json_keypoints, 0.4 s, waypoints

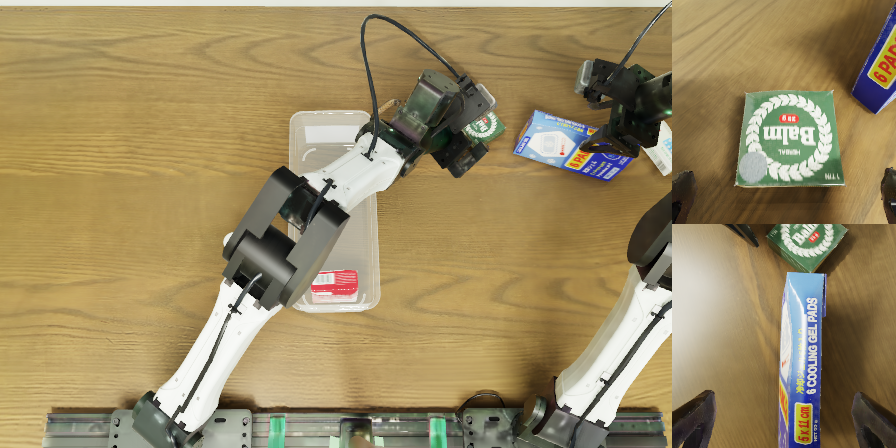R 438 -357 141, 14 39 -91, 95 -31 1, 70. L 487 -189 41, 43 -67 -61, -84 -54 0, 94. Camera 30 35 893, 32 -1 -95, 0 -100 1
{"right": {"points": [421.7, -404.0, 250.4, 395.6, -342.6, 140.9, 481.1, -370.9, 141.7]}, "left": {"points": [435.2, -109.2, 114.1, 438.7, -220.2, 41.1, 534.6, -158.2, 40.8]}}

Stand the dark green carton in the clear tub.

{"right": {"points": [421.6, -403.9, 250.4, 395.8, -342.7, 140.9, 480.9, -370.8, 141.8]}, "left": {"points": [442.0, -122.7, 90.6, 446.7, -234.1, 18.1, 542.5, -171.1, 18.1]}}
